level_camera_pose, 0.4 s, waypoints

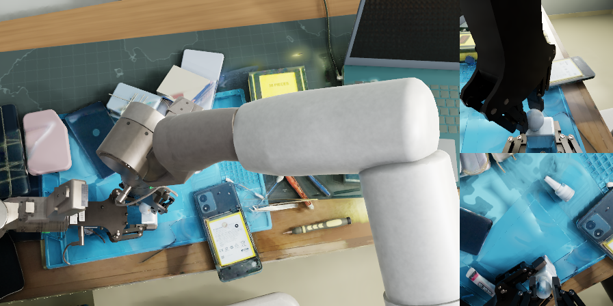R -138 901 217, -9 99 -7, 85 4 -52, 21. L -143 940 203, 93 36 6, 7 0 -100, 33. Camera 969, 0 95 32, 100 0 0
R465725304491599493585504448021 L464735301593536506507500400033

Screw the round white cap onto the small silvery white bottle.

R465727304491599493585504448009 L464735301593536506507500400024
